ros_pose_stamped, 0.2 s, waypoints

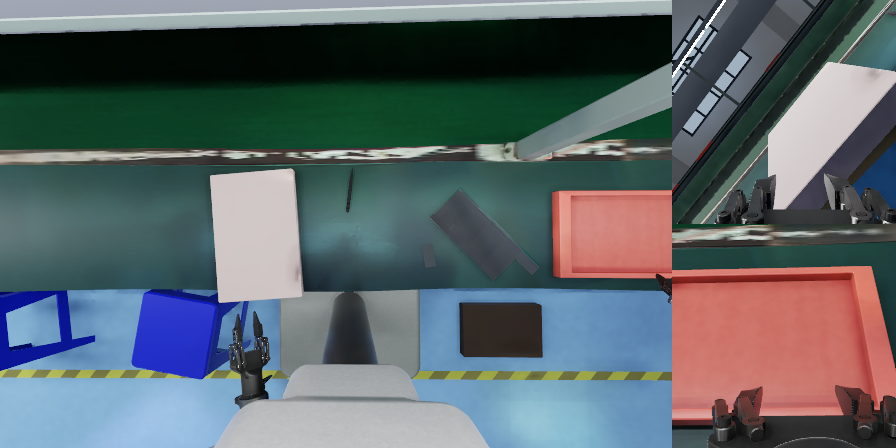R 188 -725 84, 57 0 -82, 0 -100 -1, 66. L 92 246 53, 98 13 -16, -4 -65 -76, 46. Camera 296 0 849, 2 4 -100, -1 -100 -4
right_pose: {position: {x: 0.1876, y: -0.7249, z: 0.0841}, orientation: {x: -0.954, y: 0.000, z: -0.298, w: 0.002}}
right_gripper: {position: 0.0665}
left_pose: {position: {x: 0.0923, y: 0.2460, z: 0.0533}, orientation: {x: -0.710, y: 0.277, z: -0.566, w: 0.313}}
left_gripper: {position: 0.0456}

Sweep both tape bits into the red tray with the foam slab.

right_pose: {position: {x: 0.1934, y: -0.7517, z: 0.0820}, orientation: {x: -0.955, y: -0.001, z: -0.298, w: -0.001}}
right_gripper: {position: 0.0604}
left_pose: {position: {x: 0.0926, y: 0.2543, z: 0.0473}, orientation: {x: -0.686, y: 0.318, z: -0.537, w: 0.375}}
left_gripper: {position: 0.0548}
